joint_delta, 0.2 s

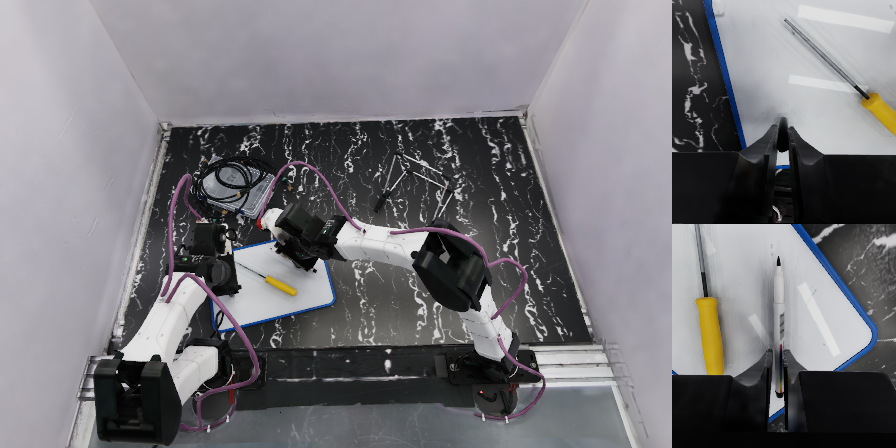R joints 59 121 89 -24 -2 -1, 259 133 37, 27 49 -83, 88 -48 0, 9. L joints -4 59 33 -43 -5 -12, 188 295 47, 38 5 -92, 16 -99 1, 10. Camera -176 30 968, 50 1 -87, -2 -100 -2

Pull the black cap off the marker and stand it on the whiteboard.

R505511485499509507491 L496507477519492488490
